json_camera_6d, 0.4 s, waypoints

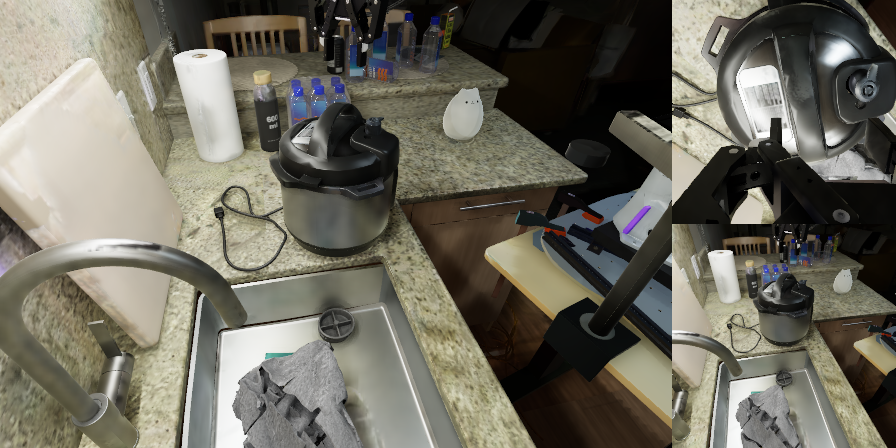R 16 -292 642, -2 80 60, 83 35 -44, 60. Camera 555, -1 -77 -64
{"arm": {"position": [0.016, -0.292, 0.642], "rotation": [0.564, -0.487, 0.667, 0.826, 0.352, -0.440], "gripper": 0.060}}

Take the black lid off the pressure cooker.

{"arm": {"position": [0.000, -0.232, 0.659], "rotation": [0.380, -0.592, 0.711, 0.925, 0.236, -0.297], "gripper": 0.060}}
